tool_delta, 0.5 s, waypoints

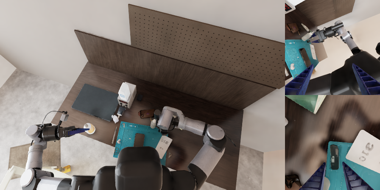R 163 1176 275, 14 99 0, -3 0 -100, 38. L -325 975 224, 99 -4 15, 1 -94 -34, 85. Camera 1216, 1 91 42, 100 -1 0

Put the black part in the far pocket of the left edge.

R500502506500500501491 L500500500500500500501
